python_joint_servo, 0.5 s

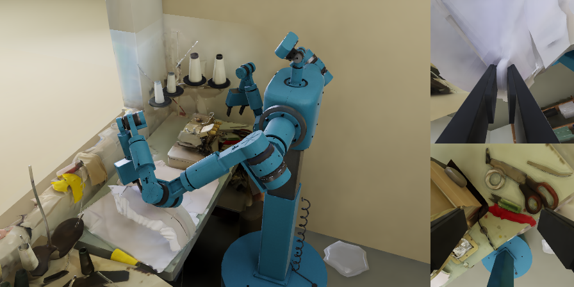R joints 133 -107 90 115 -27 -140 -152, 392 -424 178, 26 -4 -96, -65 -75 -15, 72. L joints -142 -73 132 -90 -60 127 -20, 488 384 236, -23 2 -97, -53 -84 11, 9. Camera -259 1452 1332, 31 -76 -56, -93 -38 0
right.servo_j([2.319, -1.863, 1.575, 2.003, -0.477, -2.450, -2.659])
right.gripper.move(0.072)
left.servo_j([-2.487, -1.277, 2.311, -1.566, -1.041, 2.216, -0.341])
left.gripper.move(0.009)

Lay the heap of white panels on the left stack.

left.servo_j([-2.480, -1.273, 2.380, -1.469, -0.926, 2.105, -0.234])
left.gripper.move(0.000)
